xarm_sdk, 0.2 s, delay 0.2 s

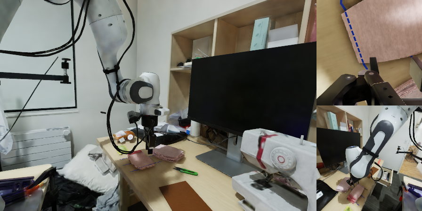R 528 114 65, 0 -1 -100, 25 97 -1, 41. Camera 206 -477 374, 52 84 -15, 85 -52 3
arm.set_servo_cartesian([528.3, 114.4, 65.3, -179.2, 0.1, 165.5])
arm.set_gripper_position(397)

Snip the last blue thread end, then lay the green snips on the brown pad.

arm.set_servo_cartesian([572.6, 64.2, 53.3, -180.0, -0.3, 148.5])
arm.set_gripper_position(393)
